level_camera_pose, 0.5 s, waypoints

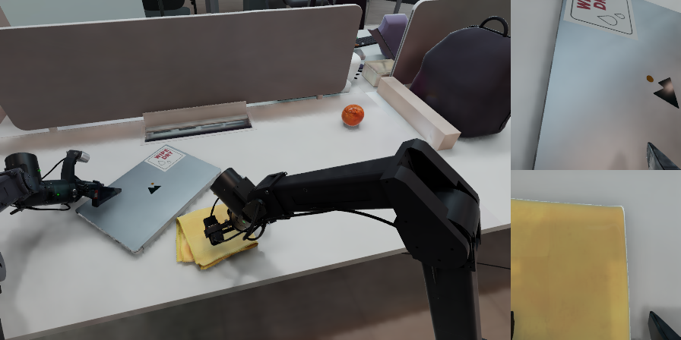R -46 582 429, -24 86 46, 90 2 44, 88. L -394 569 538, 59 53 61, 81 -33 -49, 88. Camera 605, 0 68 73, 100 0 0
R488645357476586546590502544088 L401642384559553561581467451088

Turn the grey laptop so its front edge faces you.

R491648357479587544590499544084 L401645384558554561581467452088
